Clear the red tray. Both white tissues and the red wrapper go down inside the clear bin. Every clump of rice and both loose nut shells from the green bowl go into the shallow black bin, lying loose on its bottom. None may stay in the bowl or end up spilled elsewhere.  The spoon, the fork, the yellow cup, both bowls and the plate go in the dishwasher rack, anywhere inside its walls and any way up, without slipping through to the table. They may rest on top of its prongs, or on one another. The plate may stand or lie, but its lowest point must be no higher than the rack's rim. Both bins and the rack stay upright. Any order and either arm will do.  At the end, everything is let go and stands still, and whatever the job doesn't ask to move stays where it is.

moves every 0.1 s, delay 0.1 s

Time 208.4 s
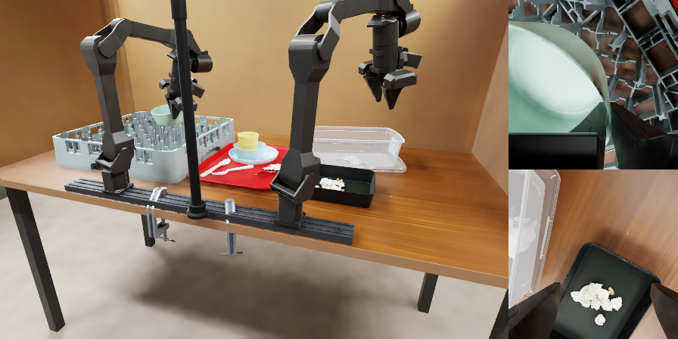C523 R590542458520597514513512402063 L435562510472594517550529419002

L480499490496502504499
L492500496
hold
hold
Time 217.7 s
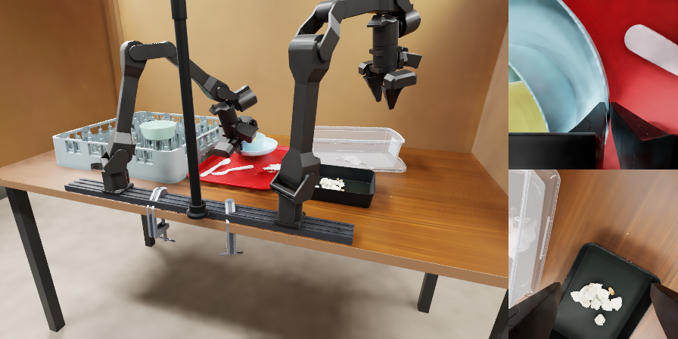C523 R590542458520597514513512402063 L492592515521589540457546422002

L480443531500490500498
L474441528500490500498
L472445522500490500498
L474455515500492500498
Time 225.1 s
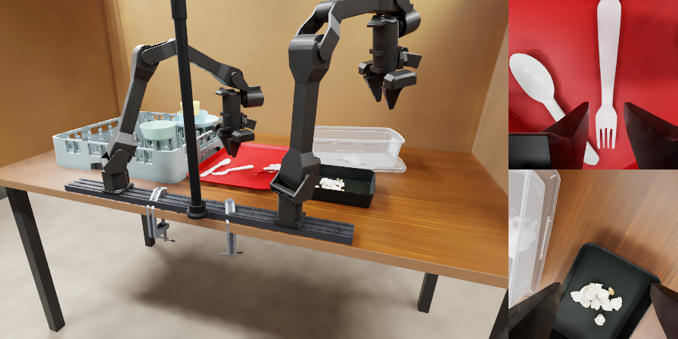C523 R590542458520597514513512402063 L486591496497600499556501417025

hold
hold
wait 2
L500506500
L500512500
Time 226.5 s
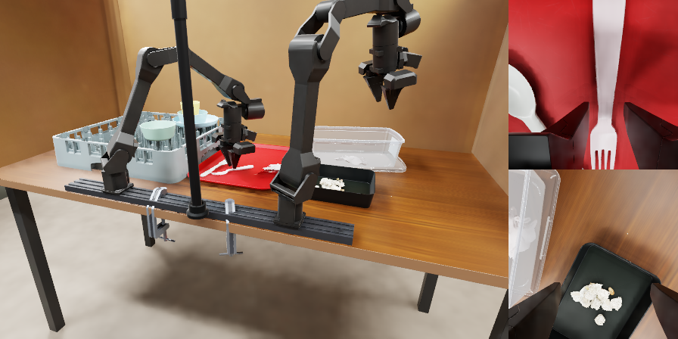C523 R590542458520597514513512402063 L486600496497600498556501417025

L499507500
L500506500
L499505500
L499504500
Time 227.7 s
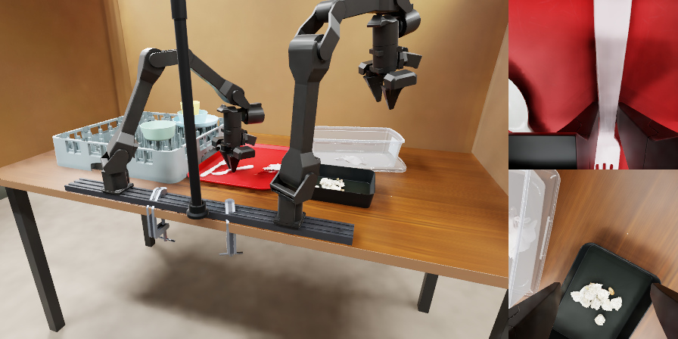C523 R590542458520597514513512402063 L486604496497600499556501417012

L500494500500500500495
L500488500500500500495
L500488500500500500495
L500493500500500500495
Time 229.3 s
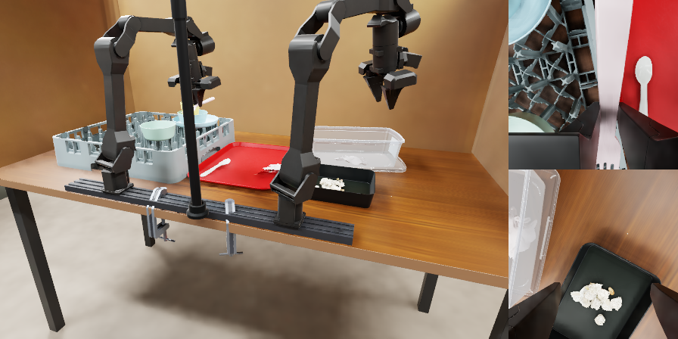C523 R590542458520597514513512402063 L456554521510598515585499448010

hold
hold
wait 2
L496502502501498499500
L485505506502495499500
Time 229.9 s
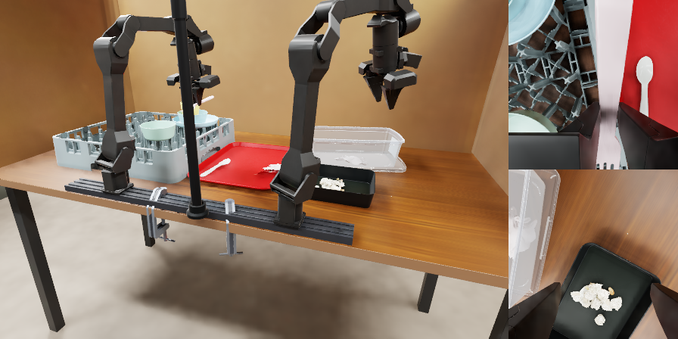C523 R590542458520597514513512402063 L456553521510598515585500448010

L470510511504490498500
L457513513506486497500
L448517512508483496500
L445520507509482497500
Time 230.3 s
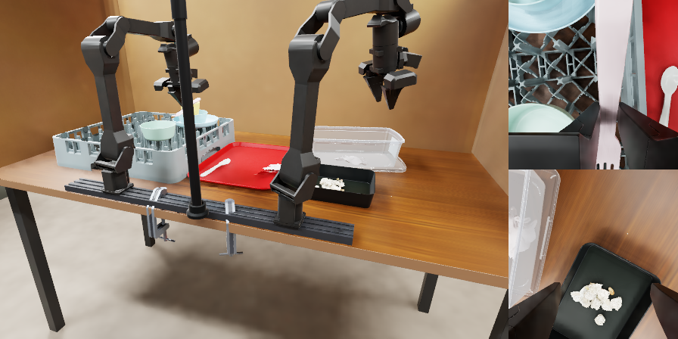C523 R590542458520597514513512402063 L442558525510597523593500462010

L447521503509482498500
L453520499508485499500
L463517497506488499500
L477510497504492499500
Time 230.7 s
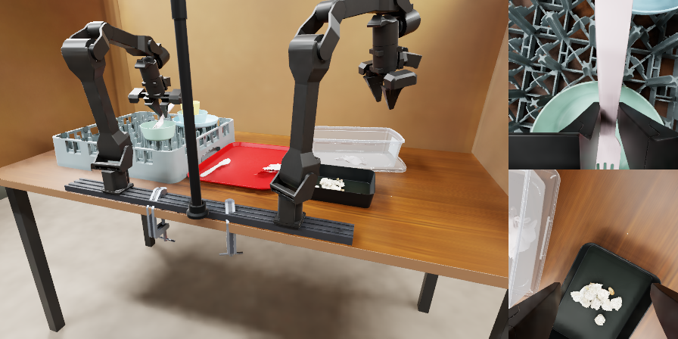C523 R590542458520597514513512402063 L424565526506593535598500482010

L491504498502497500500
hold
hold
hold
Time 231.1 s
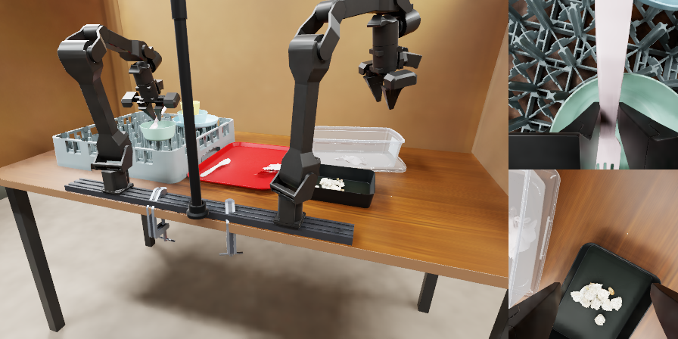C523 R590542458520597514513512402063 L418567526504592539599500489010

hold
L500503500
L500507500
L500508500
L500508500
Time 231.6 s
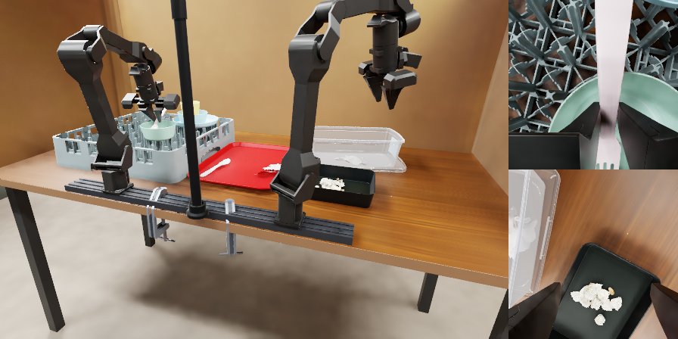C523 R590542458520597514513512402063 L418569526504592539599500489010

L500507500
L500504500500500499515
L500501500500500499515
L500500500500500500510
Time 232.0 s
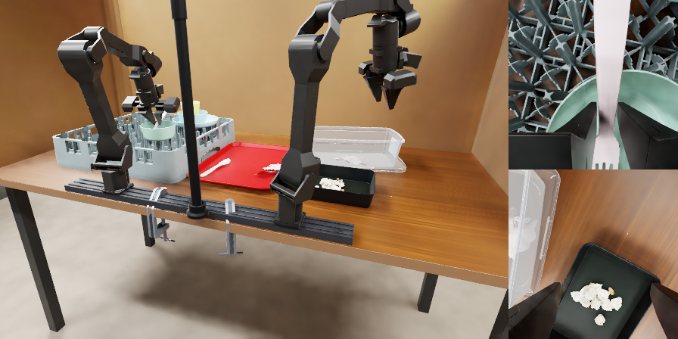C523 R590542458520597514513512402063 L418571526504592539599500489021

hold
L500493499
L500488498
L500485497
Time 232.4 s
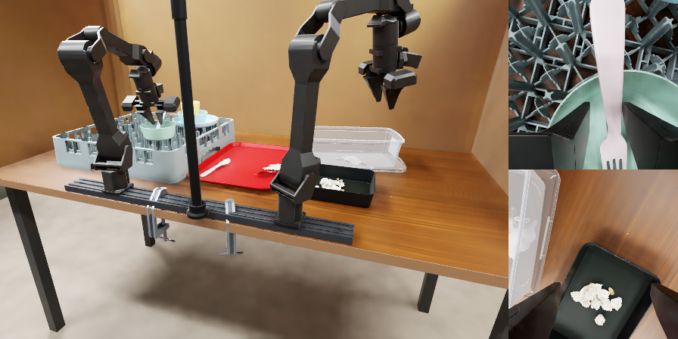C523 R590542458520597514513512402063 L418570525505592539599500489024

L500487498
L500493499
L500498500
hold
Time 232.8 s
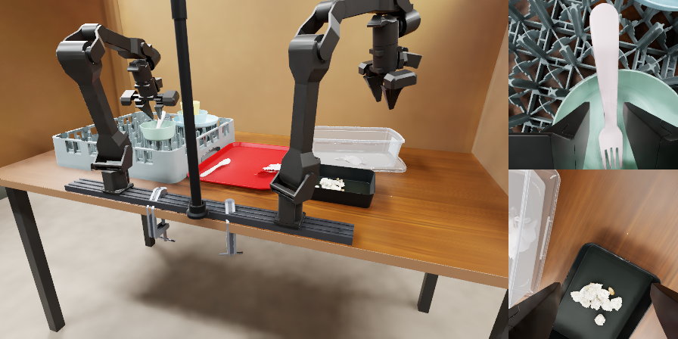C523 R590542458520597514513512402063 L418566525505592539599500489024

hold
L504499500499500500500
L514498500496502501500
L527496501492504502500
L538495499490506504500
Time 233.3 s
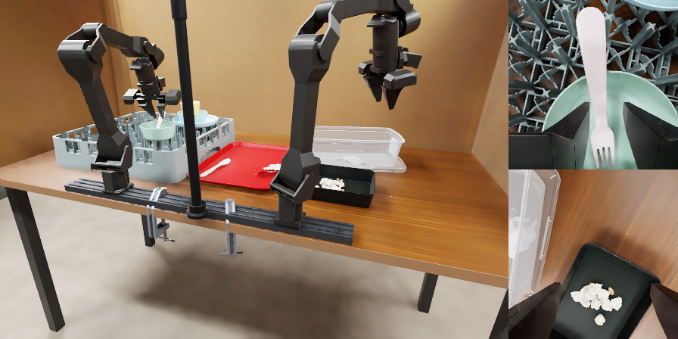C523 R590542458520597514513512402063 L422565525505593536599500487024

L548494496489507506500
L555495491488508509500
L557495487489508511500
L555496482491509511500
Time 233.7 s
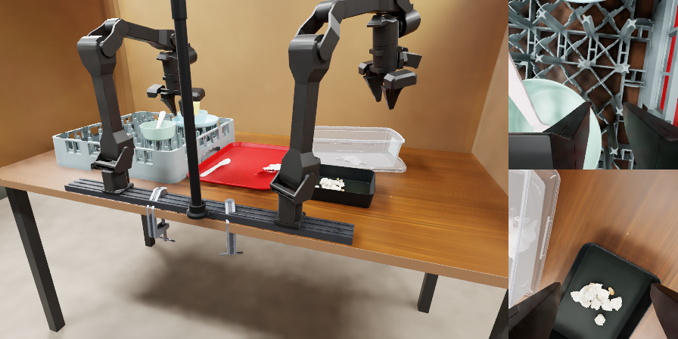C523 R590542458520597514513512402063 L442563523498598520597507476024

L551498479493509511500
L543498479496507511500
L533499481498506509500
L520500488499504506500
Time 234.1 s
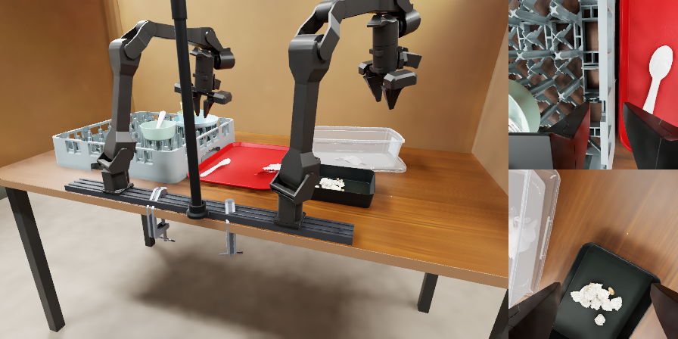C523 R590542458520597514513512402063 L461562515484598513591519464024

L508500496
hold
hold
hold
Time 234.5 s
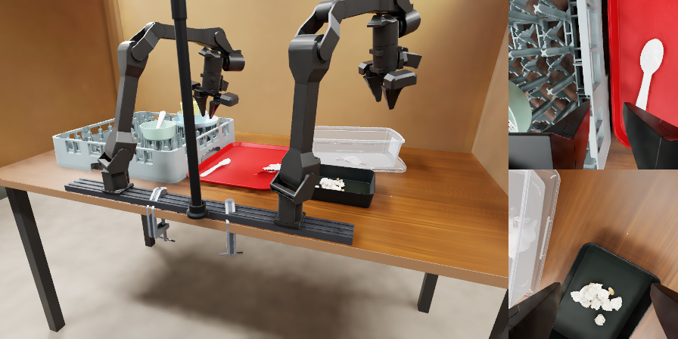C523 R590542458520597514513512402063 L464562513481597513589523461024

hold
L511518495499500503500
L531558481498501509500
L540590464499504515500
L529580464501504514500
L512538481501502506500
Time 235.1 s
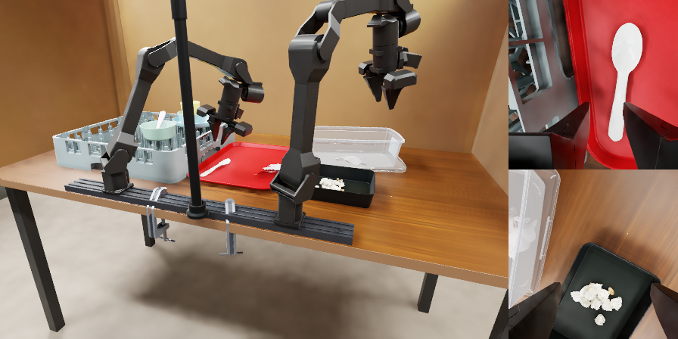C523 R590542458520597514513512402063 L475586503468594513584534459024

L501507496
hold
hold
hold
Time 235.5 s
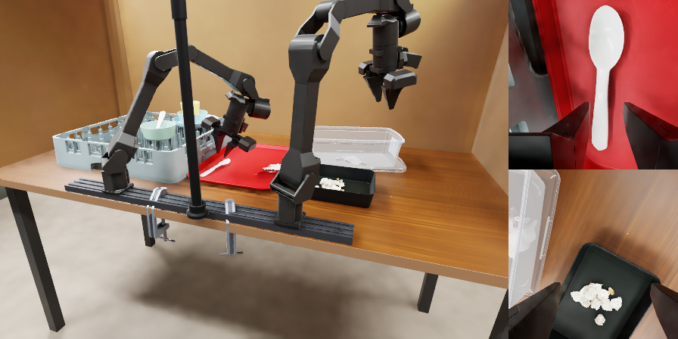C523 R590542458520597514513512402063 L476591501465593514583537459024

hold
L498506501
L497511502
L495513502500501501500
L496512502
L495511502
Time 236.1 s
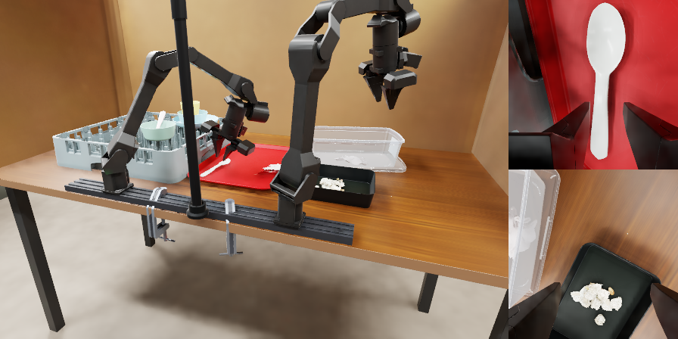C523 R590542458520597514513512402063 L475595501466593514583537458024

L496509502500501499500
L497509501
L498508502
L497507502
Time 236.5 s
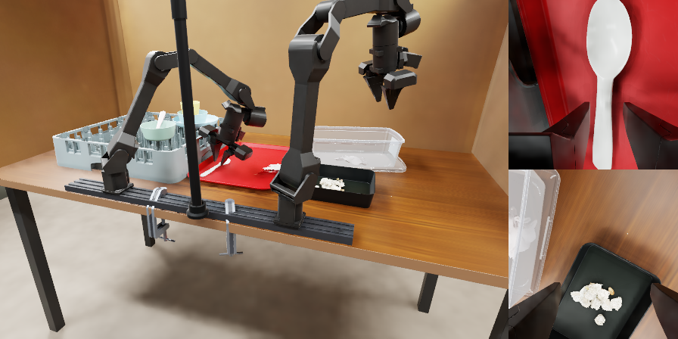C523 R590542458520597514513512402063 L474599502466593514582537457024

L497506501
L498506501500501501500
L498506501
L498505501
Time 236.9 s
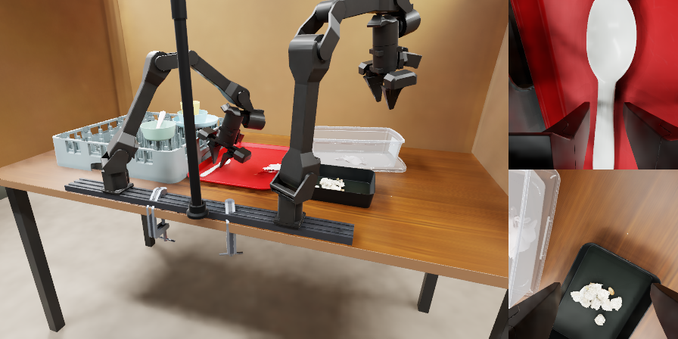C523 R590542458520597514513512402063 L472601502465593514582537457024

L499504501
L500502500
L499501500
L500500500501501500495
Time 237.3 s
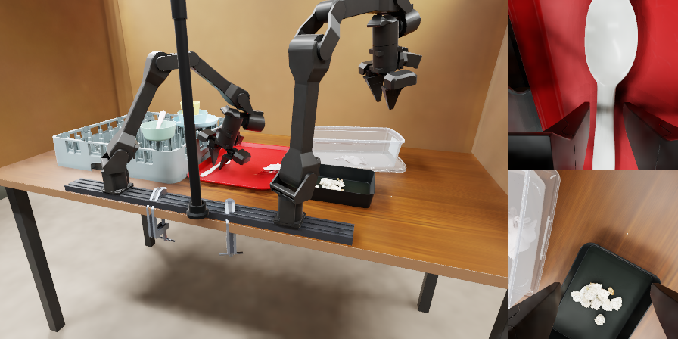C523 R590542458520597514513512402063 L472602502466593514582537456024

L500501500500501500495
L500501500500500500490
L500500500500500500492
L500500500500500500492
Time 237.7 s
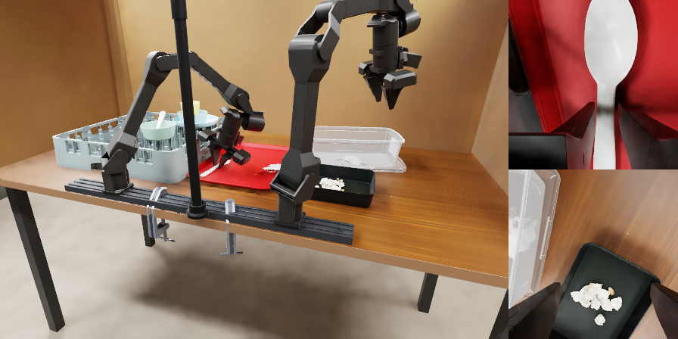C523 R590542458520597514513512402063 L472603502466593515582537456014

L500500500500500500495
L502494499500500500495
L504489498500500500495
L504489498500500500505
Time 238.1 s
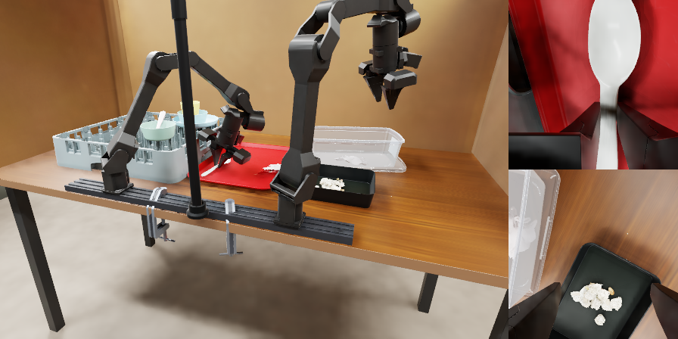C523 R590542458520597514513512402063 L473601502466593515582537456010

L502494499
hold
hold
hold
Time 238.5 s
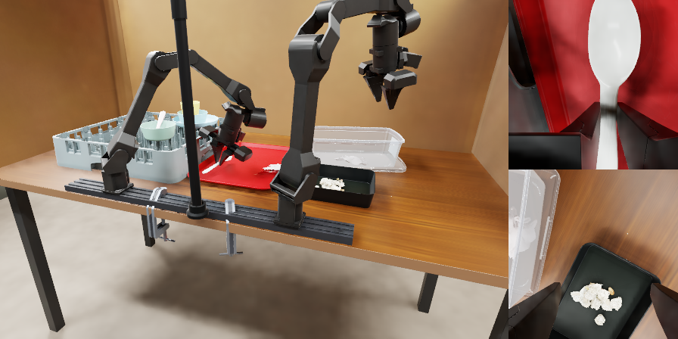C523 R590542458520597514513512402063 L473599502466593515582537456010

L495478512502497497500
L478428536506492491500
L455390548509488487500
L452404535509489489500
L473455512504495496500
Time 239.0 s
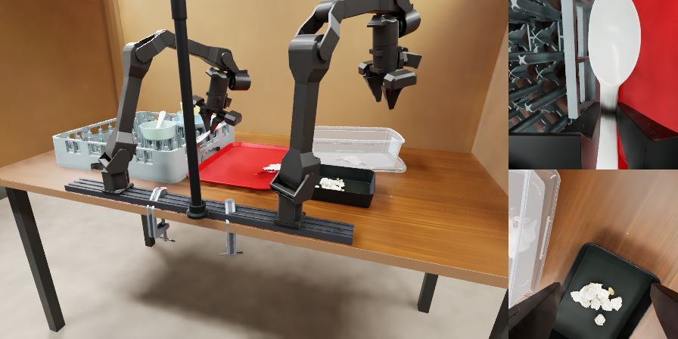C523 R590542458520597514513512402063 L462570515475595519590530469010

L494491502
hold
hold
hold
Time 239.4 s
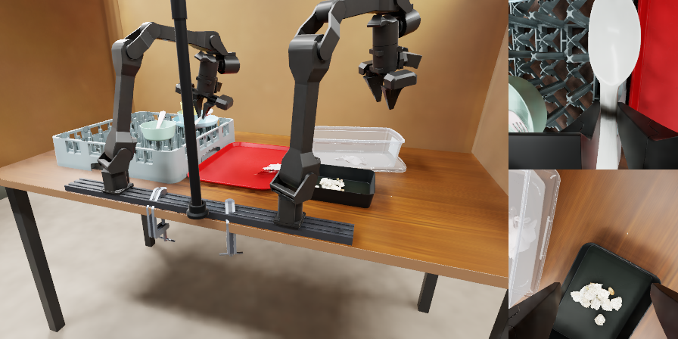C523 R590542458520597514513512402063 L459563517477595520592529472010

hold
L493498504502499498500
L475494513505495496500
L453490521510491493500
L437487523514489492500
L432488519515489494500
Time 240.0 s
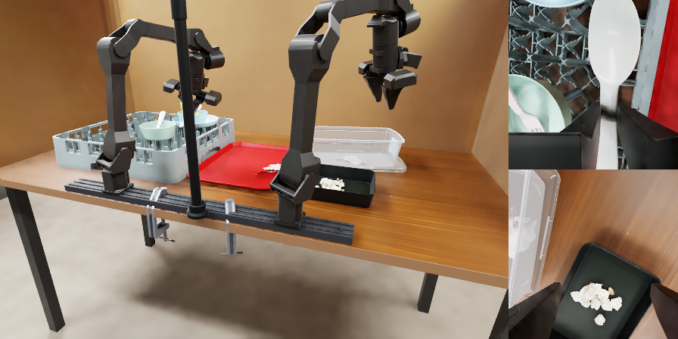C523 R590542458520597514513512402063 L446561522481594527595524482010

L440490511514490496500
L460494504510493499500
L483498500504497500500
L497500499
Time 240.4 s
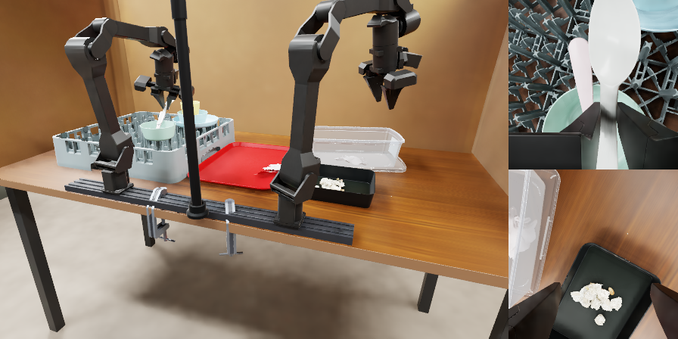C523 R590542458520597514513512402063 L426557527482590540598521497010

L500500500
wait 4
L500506500
L499512500
L500514500
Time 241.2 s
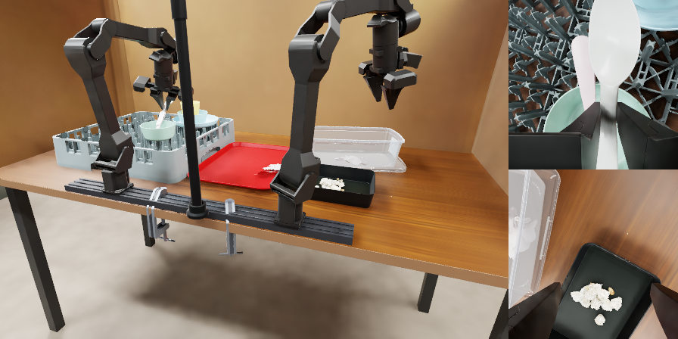C523 R590542458520597514513512402063 L426558526482590540598521497010

L500512500
L500511500
L500510500
L500510500
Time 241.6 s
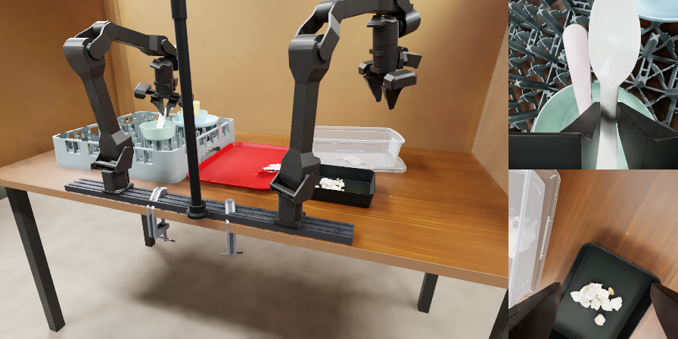C523 R590542458520597514513512402063 L426564526482590540598521497010

L501508500
L500507499
L500506500
L500506500
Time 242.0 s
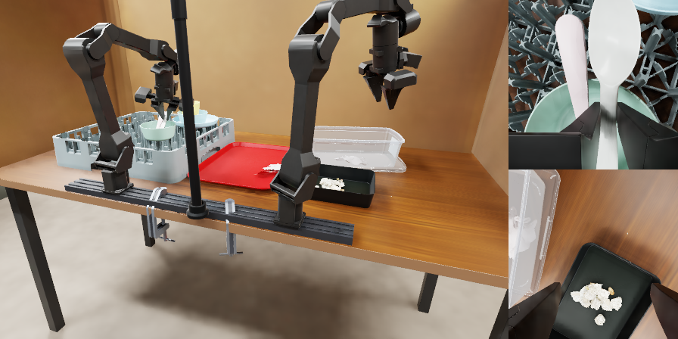C523 R590542458520597514513512402063 L425567526482590540598521497010

L500506500
L500504501
L500504500
L501502500500500500516
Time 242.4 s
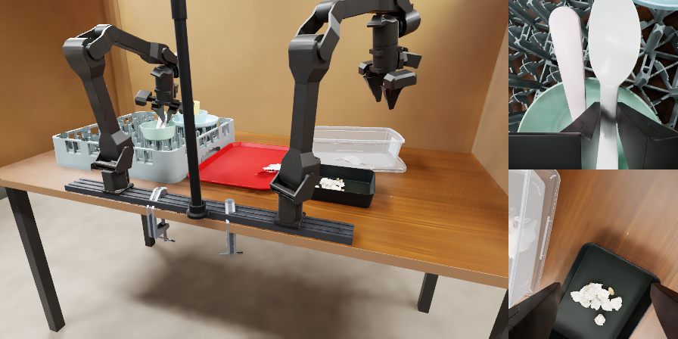C523 R590542458520597514513512402063 L425569526482590540598521497010

L500500500500500500516
L500499500500500499510
hold
L501494499
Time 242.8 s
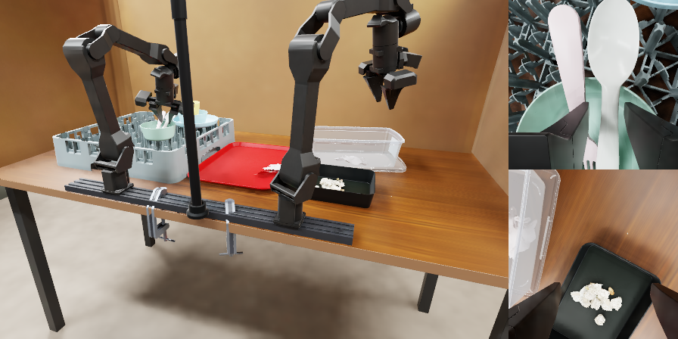C523 R590542458520597514513512402063 L425570526482590540598520498024

L502488497
L501487497
L500493499
hold
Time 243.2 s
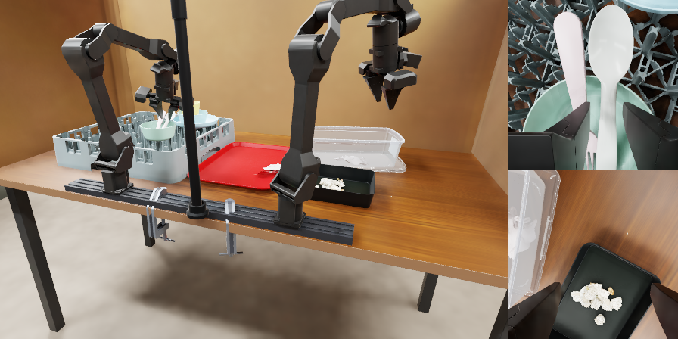C523 R590542458520597514513512402063 L426566525483590540598520497024

hold
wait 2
L502490499
L504469494
L505452489
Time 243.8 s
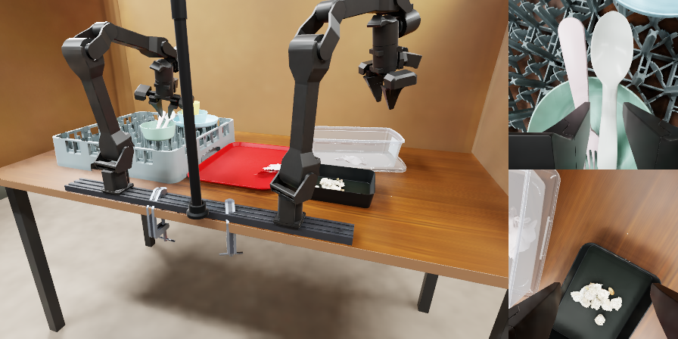C523 R590542458520597514513512402063 L426564525483590540598520497024

L503459488
L501480494
L500496498
hold
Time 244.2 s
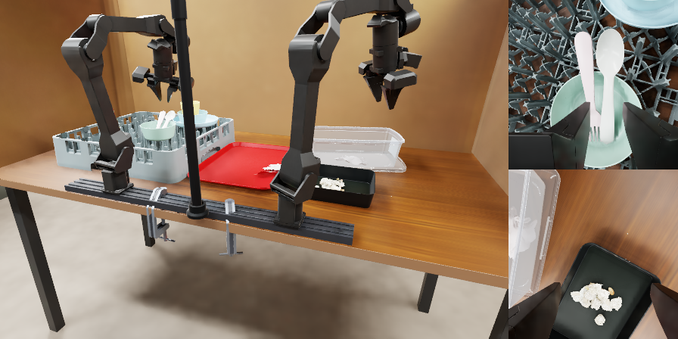C523 R590542458520597514513512402063 L428550522483590541598520497024

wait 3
R499502502
R496506509501501502500
R491511518501502504500
R486517527501503505500
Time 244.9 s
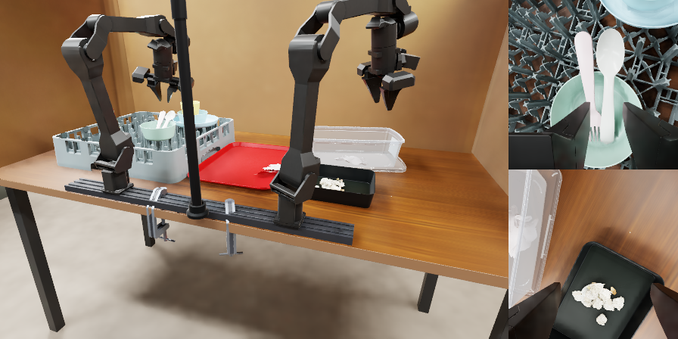C523 R589543460519597514513512402063 L427550522482590540598520497024

R479523534500504506500
R473526539500505506500
R466529541500505506500
R458533541499505507500
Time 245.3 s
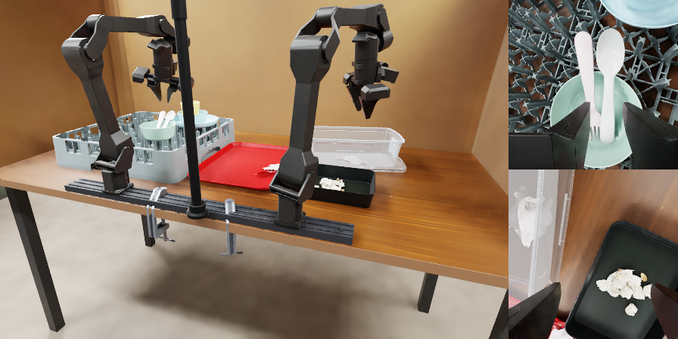C523 R580552474512598514507513401063 L427550522482590540598520497024

R452535539497506507500
R446537535496507507500
R442537530496507506500
R441536524496506505500
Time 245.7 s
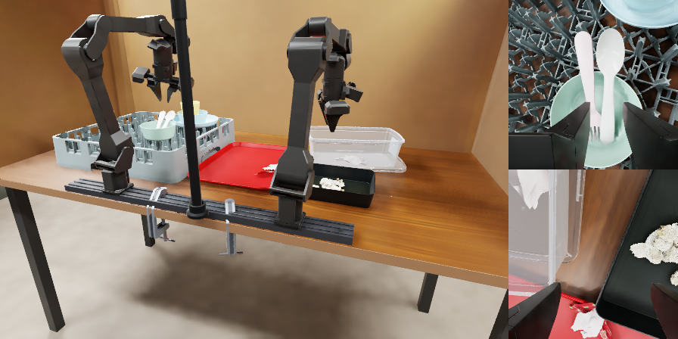C523 R560567489504600509497509400063 L427550522482590540598520497024

R441535517496506504500
R444533510495506503500
R448530505495505502500
R455525501496505501500
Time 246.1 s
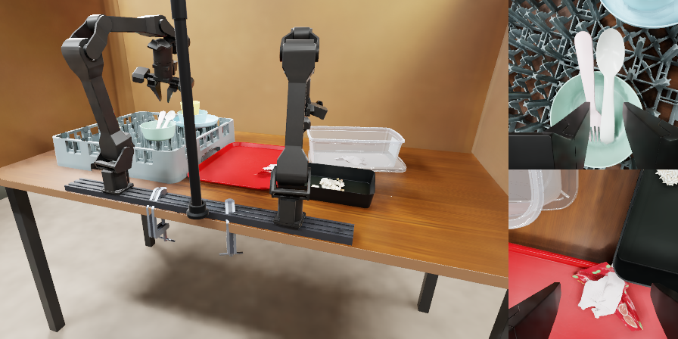C523 R537580495500600502489502401063 L427550522482590540598520497024

R464521499497504500500
R473516497497503500500
R484509498
R494504499
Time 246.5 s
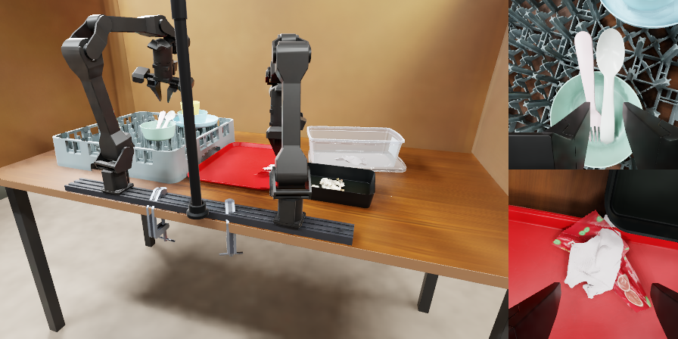C523 R523588495500600498484498401063 L427550522482590540598520497024

hold
hold
hold
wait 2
R501506501500500500520
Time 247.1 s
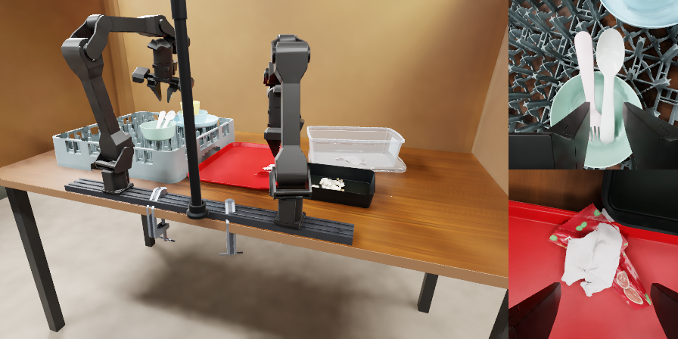C523 R523588495500600498484498401063 L427550522482590540598520497024

R501511502500501500520
R501515502500501500508
R500515502
R500512501
